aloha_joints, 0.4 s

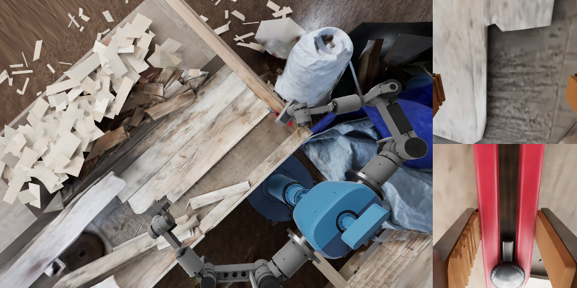R joints -9 68 -80 -98 -85 47, 417 -240 41, 1 0 -100, -19 98 0, 28. L joints -3 42 -52 -90 83 86, 514 584 105, 17 0 -99, -99 0 -17, 67. Camera 523 173 1306, 3 -3 -100, -69 -72 0
[-0.050, 0.725, -0.916, -1.563, 1.455, 1.504, 0.99, -0.154, 1.184, -1.396, -1.705, -1.483, 0.828, 0.42]

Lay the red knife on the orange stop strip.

[-0.050, 0.725, -0.916, -1.563, 1.455, 1.504, 1.00, -0.160, 1.107, -1.441, -1.708, -1.476, 0.985, 0.21]
